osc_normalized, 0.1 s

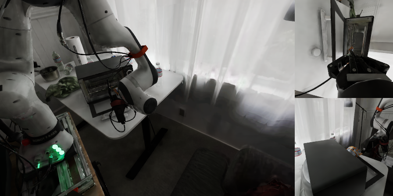R 379 80 119, -1 92 -40, 3 40 92, 1. Camera 145 -581 632, 42 66 -63, 81 -58 -6

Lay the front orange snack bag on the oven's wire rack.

[-0.091, 0.022, 0.007, 0.000, 0.002, 0.015, 0.98]
